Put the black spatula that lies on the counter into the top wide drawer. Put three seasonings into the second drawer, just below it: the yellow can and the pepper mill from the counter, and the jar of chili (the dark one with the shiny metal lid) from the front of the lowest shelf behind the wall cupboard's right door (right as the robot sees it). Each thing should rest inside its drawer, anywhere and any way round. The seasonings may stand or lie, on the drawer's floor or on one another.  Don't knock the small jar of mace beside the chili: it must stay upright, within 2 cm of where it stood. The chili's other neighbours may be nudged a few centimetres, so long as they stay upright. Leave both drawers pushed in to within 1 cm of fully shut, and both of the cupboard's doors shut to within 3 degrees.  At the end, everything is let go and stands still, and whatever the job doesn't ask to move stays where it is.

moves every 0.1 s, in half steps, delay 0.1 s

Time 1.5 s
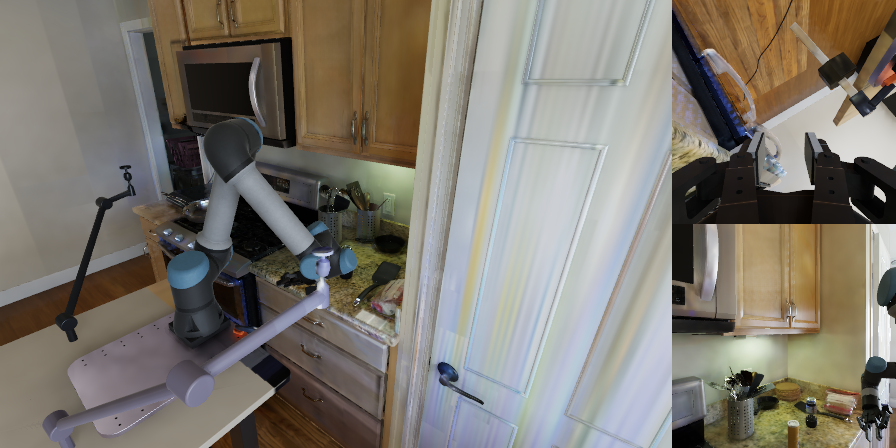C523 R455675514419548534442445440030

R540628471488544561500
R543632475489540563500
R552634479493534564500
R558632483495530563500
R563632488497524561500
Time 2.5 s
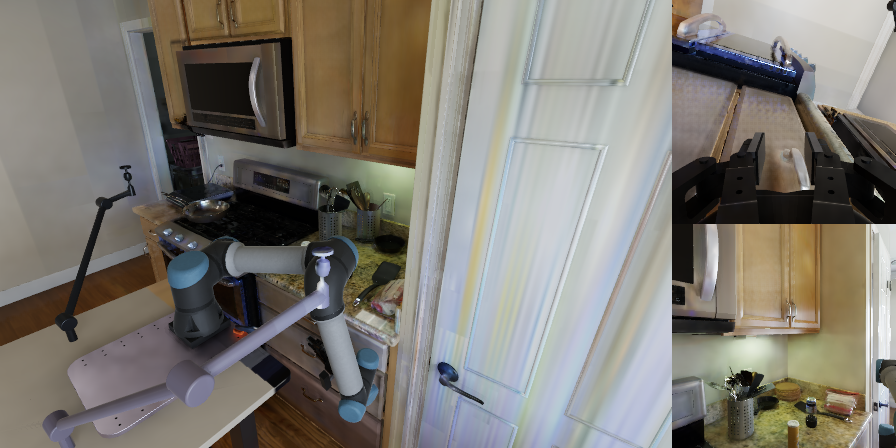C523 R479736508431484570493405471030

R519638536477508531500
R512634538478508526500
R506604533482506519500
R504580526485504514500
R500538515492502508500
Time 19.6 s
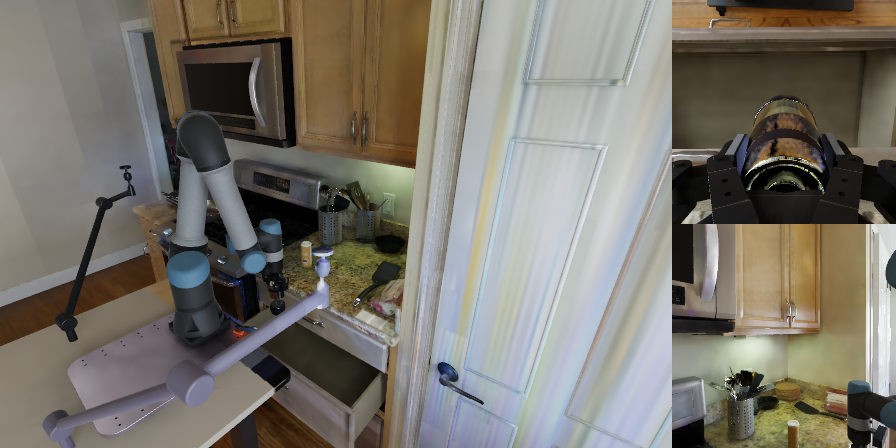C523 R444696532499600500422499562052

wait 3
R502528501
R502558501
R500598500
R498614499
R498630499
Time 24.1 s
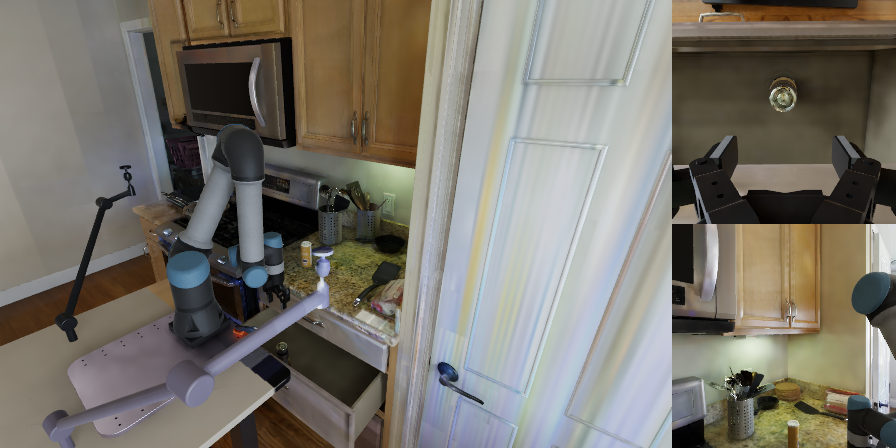C523 R444707532499600500422499562068

R503370503
R505364505
R513360517
R517360527
R527376551
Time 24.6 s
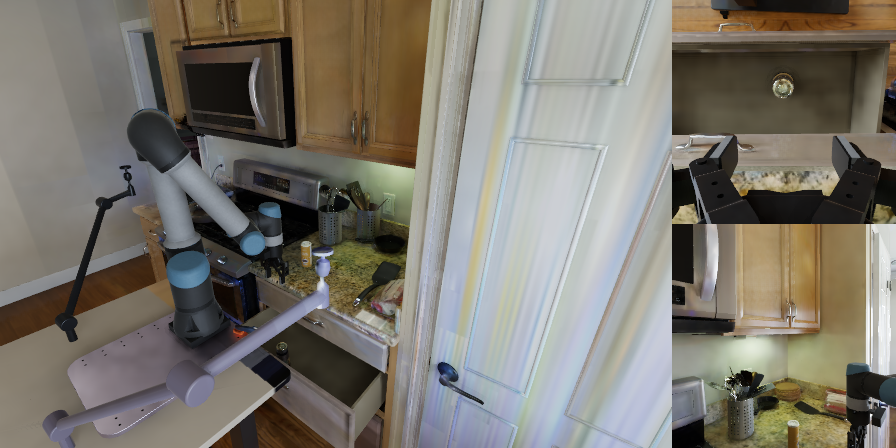C523 R445674535499600500422499562068

R535392563
R547422589
R553438604
R562466623
R566482630
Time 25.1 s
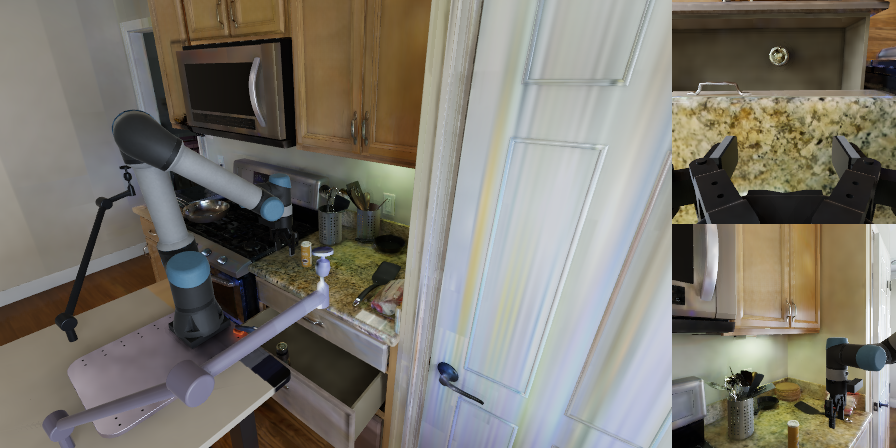C523 R456657555500600500422500562068

R568498629
R564500624
R549502597
R537500573
R517500535
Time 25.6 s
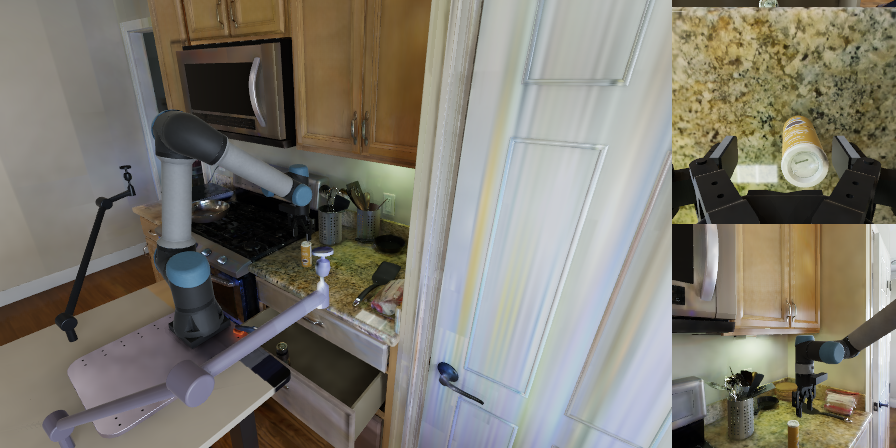C523 R468657578500600500422500562068

R508498516
hold
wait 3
R501518518
R501538537
R500560541
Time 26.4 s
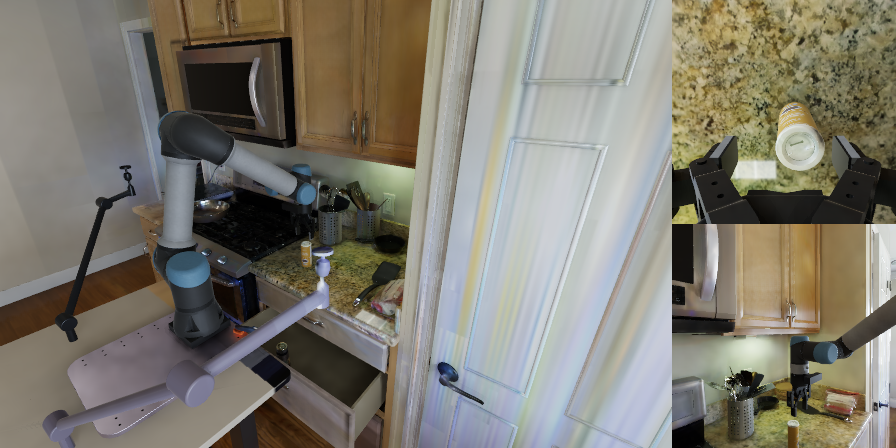C523 R470660584500600500422500562068

R502566532
R502572516
R501574506
R500568500
R498562500
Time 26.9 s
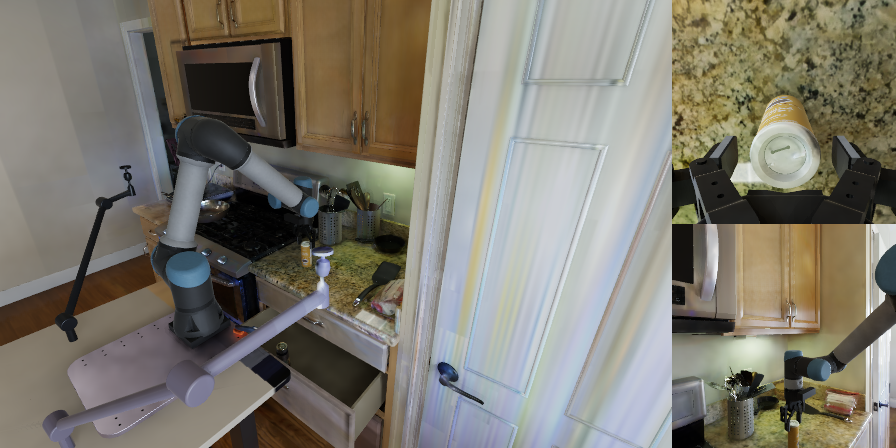C523 R470674588500600500422500562068

R498538499
R498518499
hold
hold
hold
R500502498498500500460
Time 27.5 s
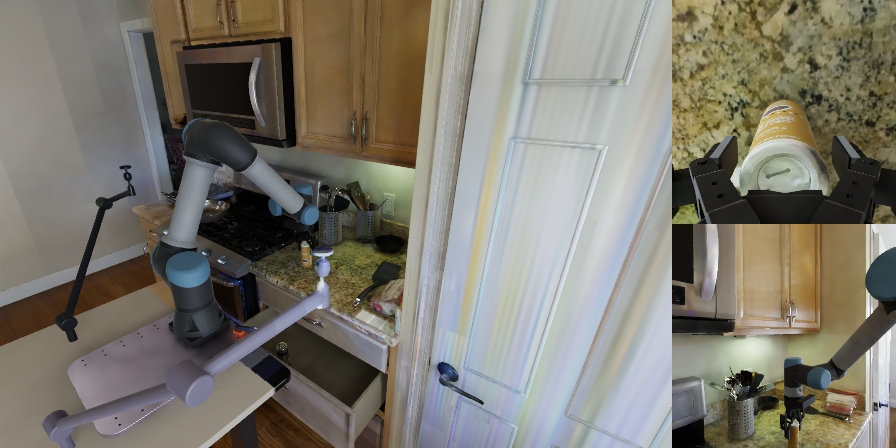C523 R470680588500600500422500562068

R500500498498500500460
R500500498500500500460
R500498500500500500460
R500498500500500500460
R500500500500500500460
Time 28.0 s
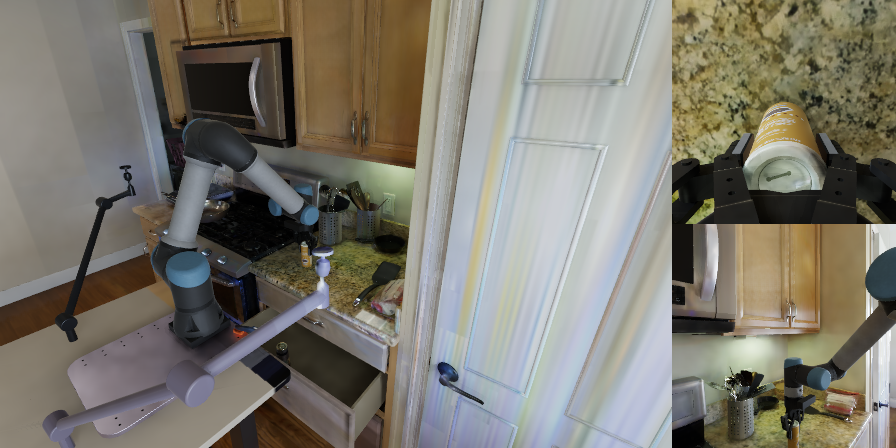C523 R470680588500600500422500562044

R500500500500500500460
hold
hold
hold
hold
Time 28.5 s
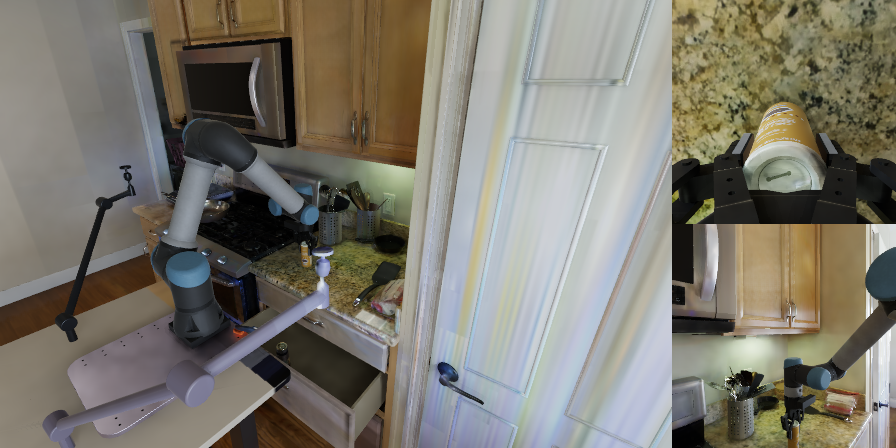C523 R470680588500600500422500562044

R500474498
R497450495
R484438485
R473446476
R448468455
R429482440
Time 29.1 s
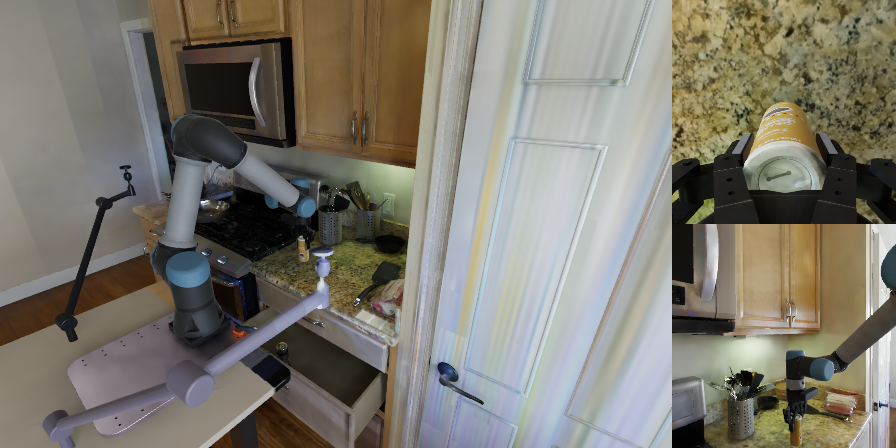C523 R465670584500600500422500562044

R403494419
R391494410
R381496404
R383496406
R394508413
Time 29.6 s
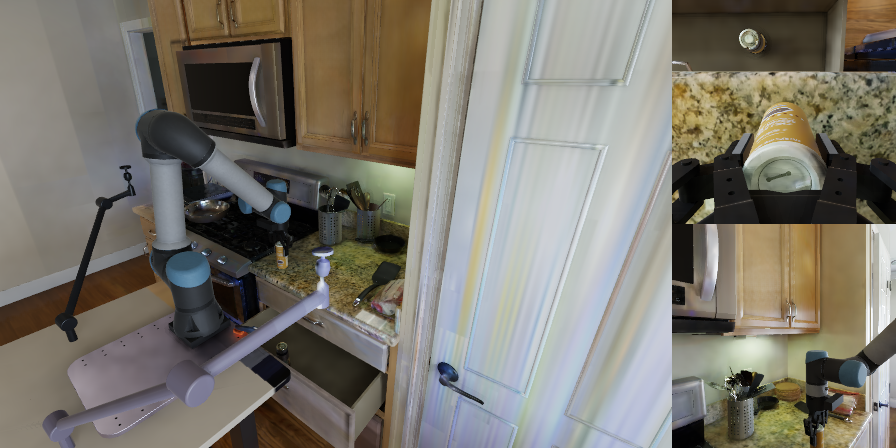C523 R443670566499600499422500562044

R404520423
R428546442
R443562453
R466592471
R477608481
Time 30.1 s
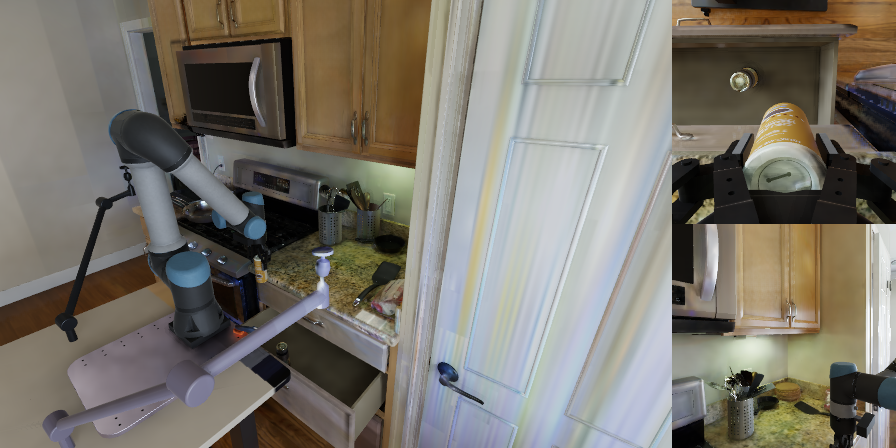C523 R425680550500600500422500562044

R490600492
R495580495
R498540499
R498518499
hold
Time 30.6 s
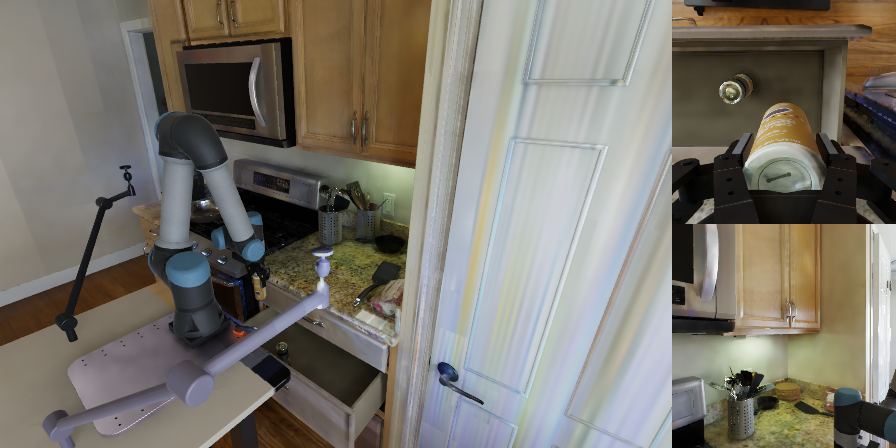C523 R424696549500600500422500562044

hold
hold
R498532499
R498562499
R498608499
R500626498
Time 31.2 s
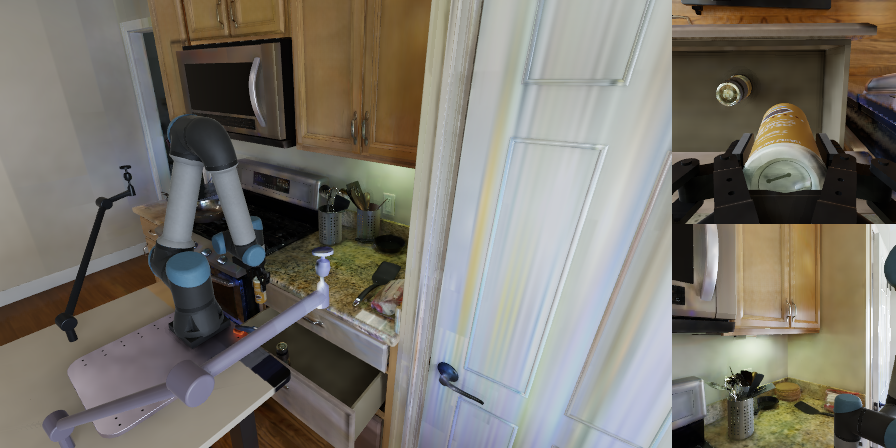C523 R424705549500600500422500562044

R500646498
R500648498
R500656500
R500660498
R500664498
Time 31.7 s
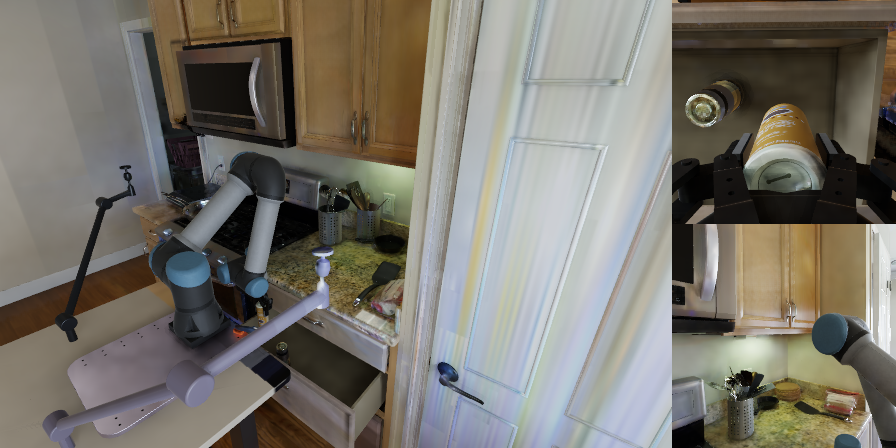C523 R423736549500600500422500562044

R500664498
R500656500
R500648498
R500614498
R500584498
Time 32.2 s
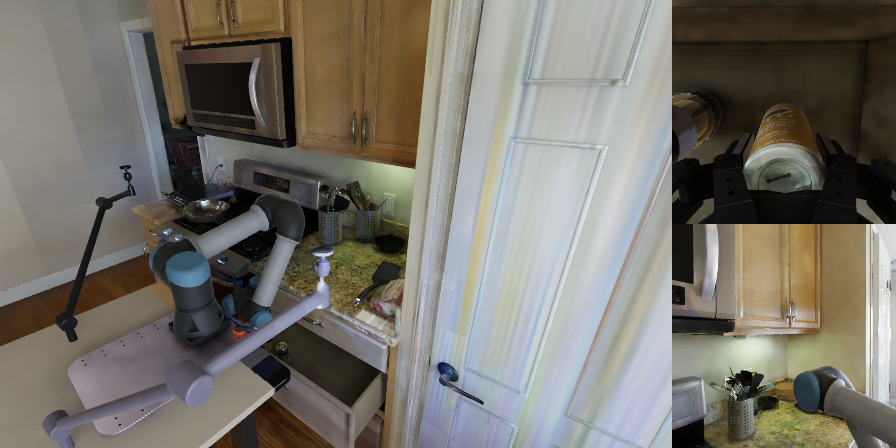C523 R423771549500600500422500562044

R500550500
R500540500
R500520500
R500510500
hold
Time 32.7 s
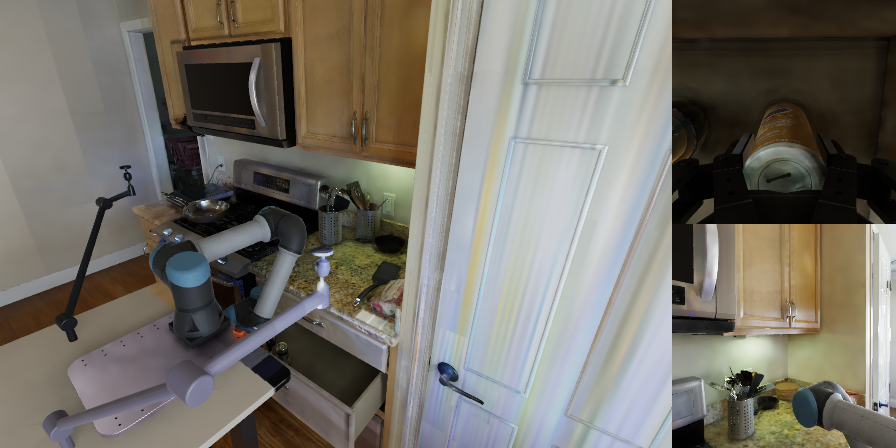C523 R423782549500600500422500562044

hold
R500500500500500500520
R500500500500500500520
R500500500500500500520
R500500500500500500515
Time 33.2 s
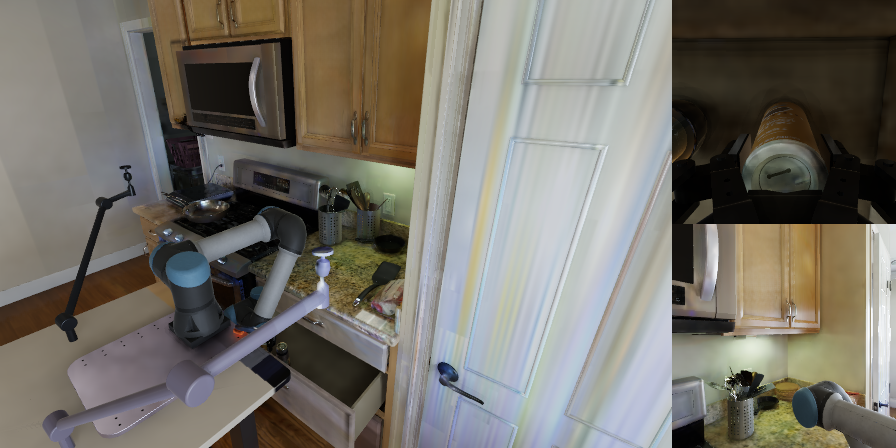C523 R423782549500600500422500562055

hold
hold
hold
R500470500
R500440500
R502392500
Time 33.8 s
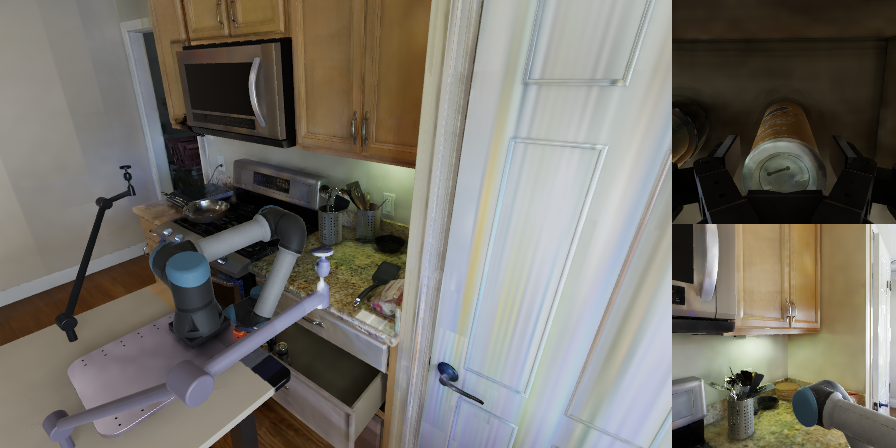C523 R423777549500600500422500562064

R502366501
R502344501
R502342501
R500342502
R500342502
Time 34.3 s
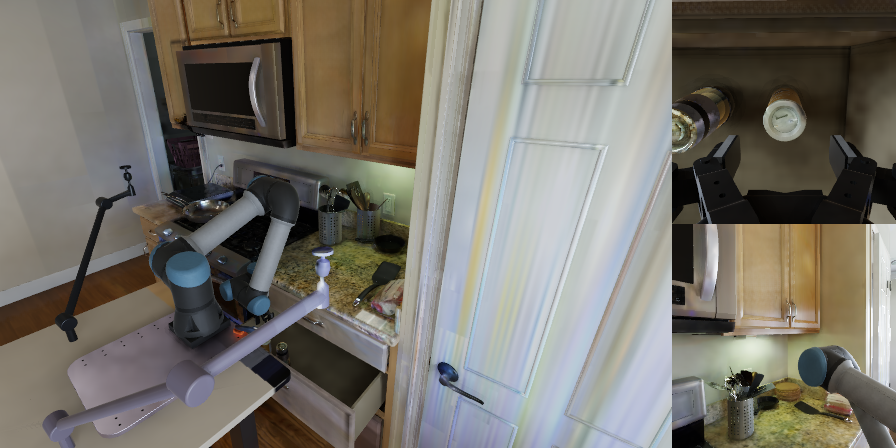C523 R423748549500600500422500562064

R502344501
R502346501
R502352501
R500358500
R509360502503500497500
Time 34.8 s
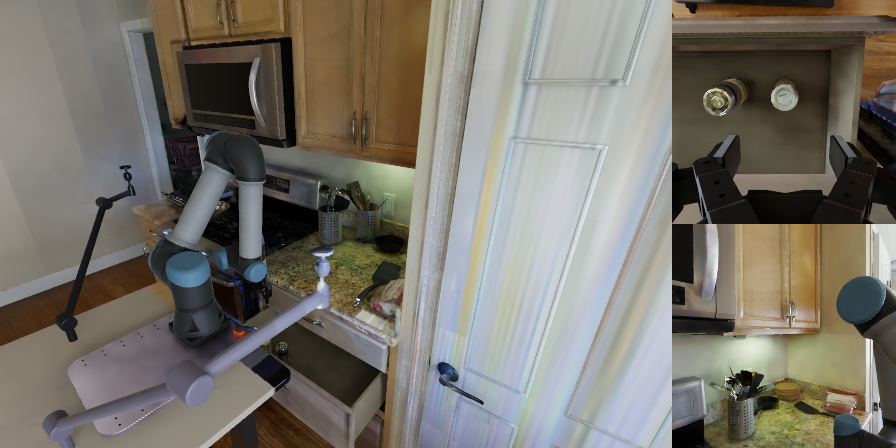C523 R423714549499600499422500562064

R516358504505500495500
R543360514514502488500
R564364523518504483500
R590372529525506477500
R599376533527508475500
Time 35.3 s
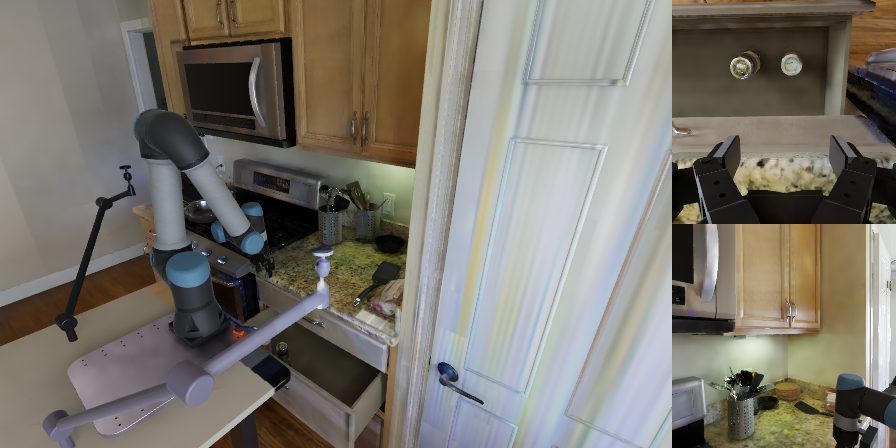C523 R431683552507599508423501564064

R605382533529508474466
R604382536529506474466
R606380535529506474466
R605378533529506474481
R603376534531506474500
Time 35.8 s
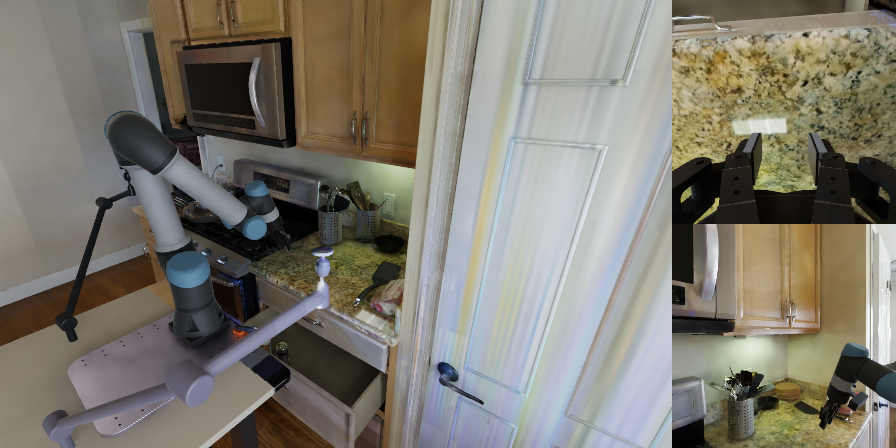C523 R455656560528592528427501568032

R601376532530504472500
R599372531530504472500
R598370527530504472500
R595366526531502474500
R593366524530500472500
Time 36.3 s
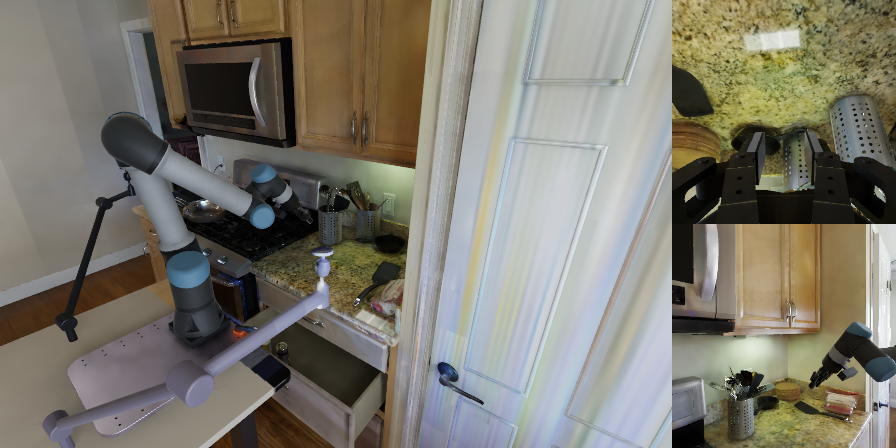C523 R477628567547575547429500571030

R590364523530498472500
R587364519530498472500
R585362518531496474500
R582362516530494472500
R580360515530494472500
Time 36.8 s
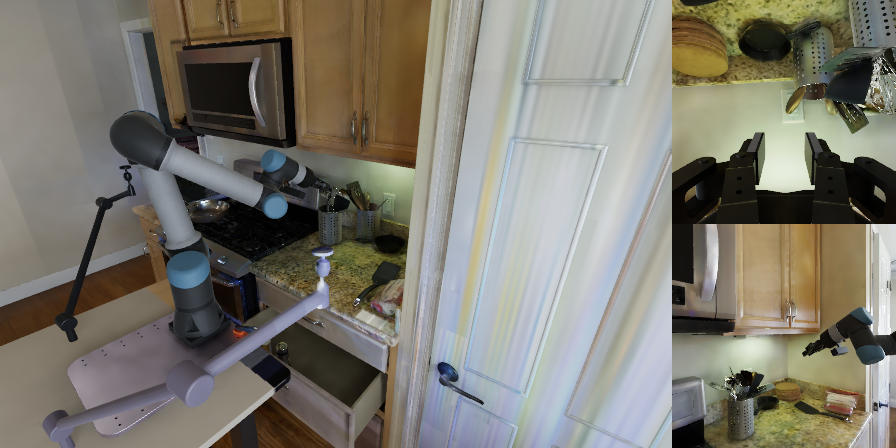C523 R497597572559550563427498569030

R580360513530494472500
R578360513531494474500
R578360513530494472500
R575364512531494474500
R573368512529494474500
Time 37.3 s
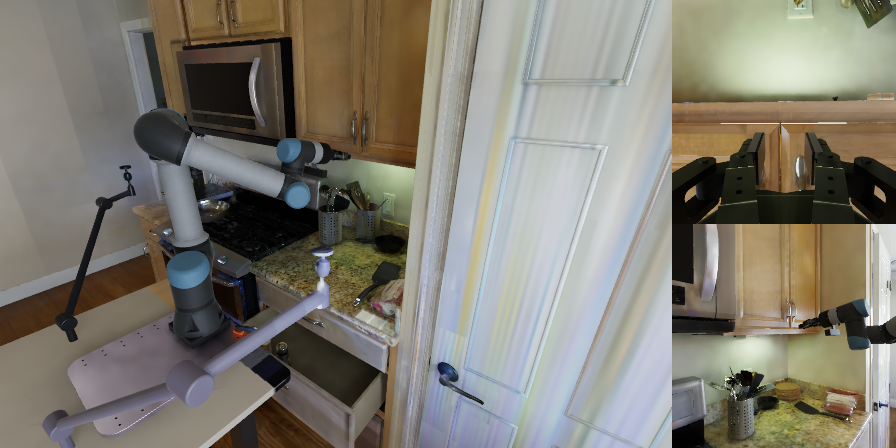C523 R516562576563516576423499564030

R558398508522494480500
R545422505516496483500
R523462500508498492500
R512484499
hold
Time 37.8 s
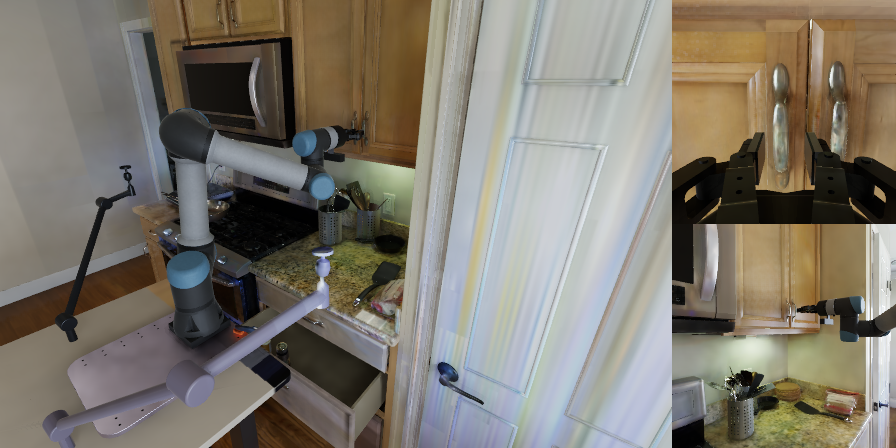C523 R525546578562500579421500562030

hold
R513498511
R524498523
R528500530
R523500525
R518500520
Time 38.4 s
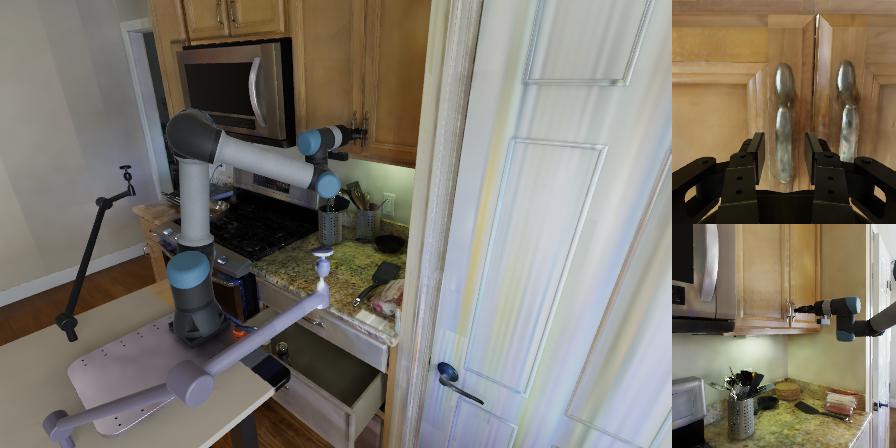C523 R529546582562500579421500562030

R513500517
R507502511
R503500505
hold
hold
